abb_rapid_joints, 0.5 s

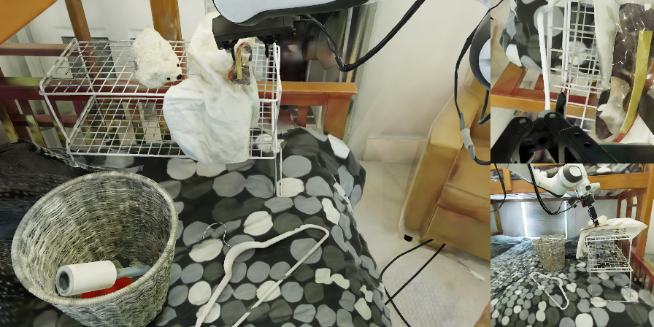R joints 18 26 -18 -77 -13 113 48, 742 -22 418, 19 -34 -92, 68 73 -13, 70. Camera 126 575 807, 56 -53 -64, -69 -73 0
MoveAbsJ [17.9,26.0,-17.9,-76.5,-13.4,112.9,47.6], vmax, fine, tool0;
g_MoveTo 70.5;

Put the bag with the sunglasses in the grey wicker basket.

MoveAbsJ [17.7,26.5,-17.8,-76.0,-13.2,112.8,47.4], vmax, fine, tool0;
g_MoveTo 69.9;
